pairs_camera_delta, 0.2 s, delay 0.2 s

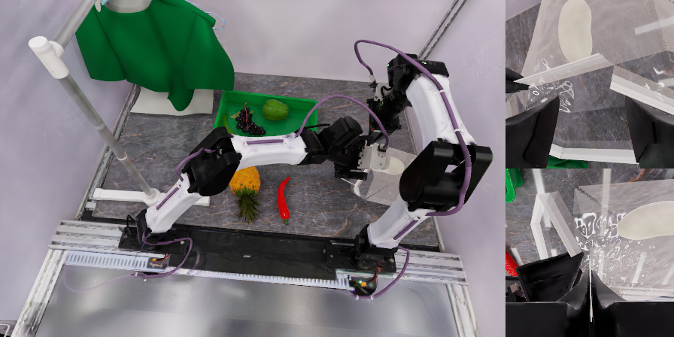R 346 -86 796, -7 34 94, 100 9 4, 1. L 318 -18 821, 84 21 51, -19 98 -9, 69. Camera 837, 2 -49 -87

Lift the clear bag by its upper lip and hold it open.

R: position x=-1 y=-4 z=+1 rotation rx=+1.0 ry=-0.1 rz=+0.8 grip=-1 | L: position x=-24 y=-9 z=-16 rotation rx=-0.7 ry=+0.1 rz=+0.2 grip=+1
